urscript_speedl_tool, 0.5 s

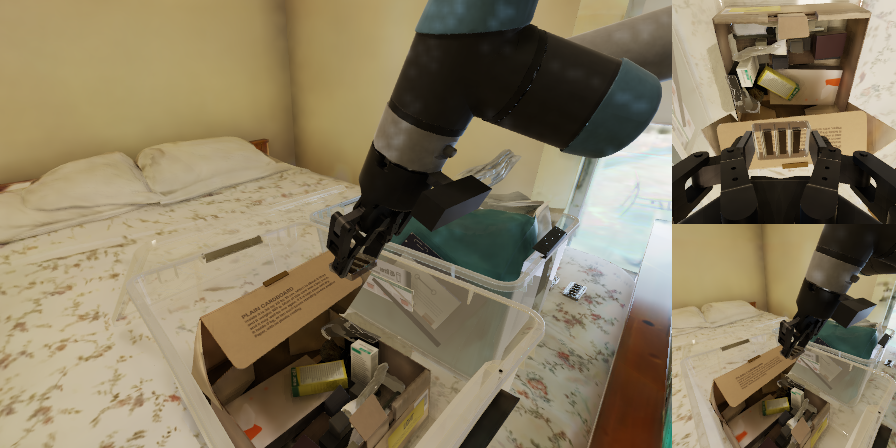R 26 216 365, -29 92 25, -73 -4 -69, 48. Camera 561, 0 42 91, 100 1 0

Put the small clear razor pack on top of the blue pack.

speedl(in_tool([-0.139, -0.344, 0.038, 0.03, 0.17, -0.07]), a=5)
rq_move(231)
